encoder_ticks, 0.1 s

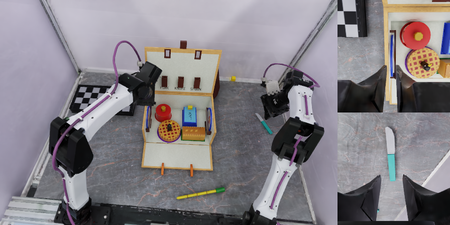R joints -18 140 131 -67 -9 -40, 484 -454 78, 28 9 -96, 39 -92 3, 39. L joints -29 111 105 -52 -19 -26, 426 112 185, 58 3 -81, 4 -100 -1, 15. Camera -83 -12 884, 55 3 -83, 8 -100 2
1840,3645,3542,1282,1942,1598,39,1714,3315,3237,1459,1836,1752,15

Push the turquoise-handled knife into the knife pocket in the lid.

1845,3699,3616,1235,1936,1575,40,1714,3315,3237,1459,1836,1752,14
